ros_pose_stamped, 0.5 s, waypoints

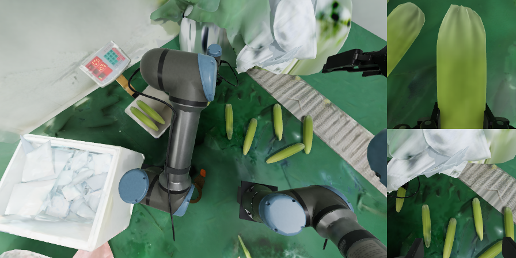R 377 -300 672, 48 2 -88, 1 -100 -2, 88. L 684 46 92, 0 0 -100, -6 -100 0, 46. Camera 77 4 1003, 28 12 -95, 16 -98 -8
right_pose: {position: {x: 0.3769, y: -0.2996, z: 0.6720}, orientation: {x: -0.969, y: -0.003, z: -0.248, w: 0.011}}
right_gripper: {position: 0.0875}
left_pose: {position: {x: 0.6839, y: 0.0464, z: 0.0918}, orientation: {x: 1.000, y: -0.029, z: 0.000, w: 0.000}}
left_gripper: {position: 0.0455}

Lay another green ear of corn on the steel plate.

right_gripper: {position: 0.0876}
left_pose: {position: {x: 0.6833, y: 0.0463, z: 0.0977}, orientation: {x: 1.000, y: -0.028, z: 0.001, w: 0.000}}
left_gripper: {position: 0.0217}
